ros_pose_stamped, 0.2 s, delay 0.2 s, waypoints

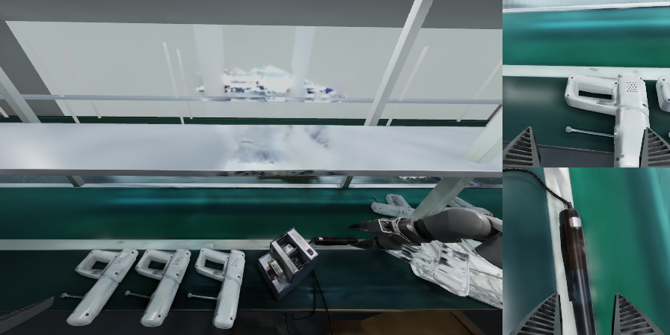R 421 -433 95, 47 24 -85, 88 -15 45, 60. L 178 619 170, 69 15 -70, 12 -99 -10, 119. Base. Camera 44 25 665, 86 -1 -51, -1 -100 1
right_pose: {position: {x: 0.4211, y: -0.4334, z: 0.0946}, orientation: {x: 0.712, y: 0.647, z: 0.264, w: 0.074}}
right_gripper: {position: 0.0599}
left_pose: {position: {x: 0.1782, y: 0.6190, z: 0.1702}, orientation: {x: -0.922, y: -0.037, z: -0.379, w: 0.069}}
left_gripper: {position: 0.1185}
base: {forward: 0.0000, left: 0.0000, turn_left: 0.000}

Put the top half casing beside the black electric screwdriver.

right_pose: {position: {x: 0.3623, y: -0.5759, z: 0.1409}, orientation: {x: 0.875, y: 0.421, z: 0.237, w: 0.022}}
right_gripper: {position: 0.0611}
left_pose: {position: {x: 0.1791, y: 0.6192, z: 0.1699}, orientation: {x: -0.923, y: -0.040, z: -0.378, w: 0.065}}
left_gripper: {position: 0.1200}
